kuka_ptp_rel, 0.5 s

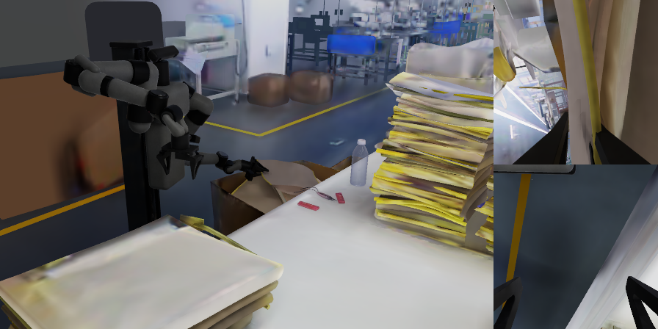R joints -85 111 -83 -129 2 7 -77, 236 -359 174, -5 2 -100, 100 1 -5, 89. L joints 38 6 56 -101 -80 -35 6, 257 514 -134, 88 36 -29, -32 0 -95, 16. Camera 896 -1604 713, -31 89 -34, 94 33 0

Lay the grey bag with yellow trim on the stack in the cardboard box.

R: GRIP(89.1)
L: PTP_REL {A1 -0.19, A2 0.09, A3 -0.05, A4 0.40, A5 -0.09, A6 0.22, A7 0.46}
L: GRIP(43.5)
